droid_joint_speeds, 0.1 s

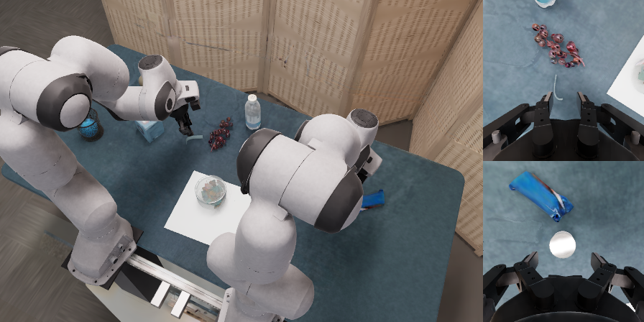R joints -7 1 -5 -148 -1 149 48, 437 -344 109, 0 -1 -100, -97 26 0, 82. L joints -18 -4 9 -157 -25 159 24, 420 182 110, 11 -18 -98, -82 -57 1, 38. Camera -245 -315 1249, 47 21 -86, 42 -91 0

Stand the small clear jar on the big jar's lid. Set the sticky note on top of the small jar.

[0.00, 0.47, 0.00, 0.05, 0.15, 0.39, -0.12, 0.04, -0.04, 0.62, -0.06, 0.28, -0.75, 0.24, 0.65, 0.56]
